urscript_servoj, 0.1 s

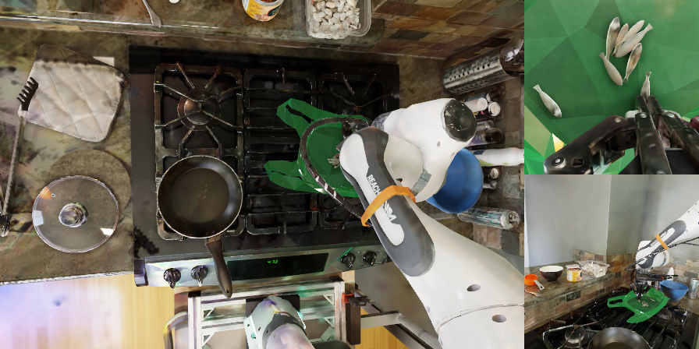R joints -20 12 1 -125 1 139 24, 535 -177 75, 2 -1 -100, 69 72 1, 6. Camera 452 209 770, -1 -21 -98, 0 -98 21
servoj([-0.3415, 0.2145, 0.0209, -2.1763, 0.0113, 2.4197, 0.4250])
rq_move(236)

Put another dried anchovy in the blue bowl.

servoj([-0.3470, 0.2298, 0.0190, -2.1462, 0.0059, 2.3853, 0.4040])
rq_move(205)
